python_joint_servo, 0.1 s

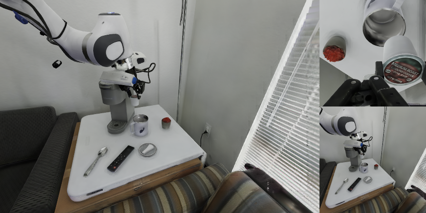R joints -8 36 14 -93 -6 150 -9, 776 61 251, 34 9 -94, -25 97 0, 49. Camera 338 -370 500, 76 48 -45, 55 -83 3
arm.servo_j([-0.142, 0.636, 0.241, -1.627, -0.110, 2.612, -0.152])
arm.gripper.move(0.049)

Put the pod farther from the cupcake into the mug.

arm.servo_j([-0.103, 0.817, 0.214, -1.407, -0.133, 2.562, -0.146])
arm.gripper.move(0.008)
